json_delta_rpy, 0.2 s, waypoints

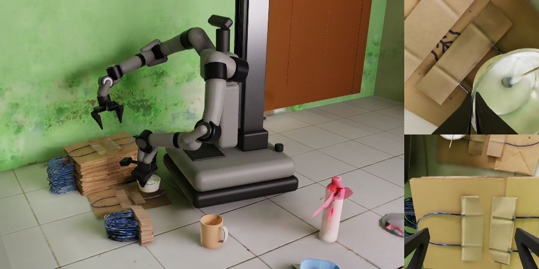R 490 -196 297, -17 14 -97, 96 23 -14, 89. L 401 9 73, 2 -27 -96, -69 -70 18, 4. Base. Camera 741 1683 921, -32 -88 -34, -94 34 0

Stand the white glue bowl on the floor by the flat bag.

{"right": {"position": {"x": 0.2, "y": 0.0, "z": -0.3}, "grip": 1.00}, "left": {"position": {"x": 1.8, "y": -5.9, "z": 0.1}, "rotation": {"roll": 0.3, "pitch": -0.2, "yaw": -0.4}, "grip": 0.00}}
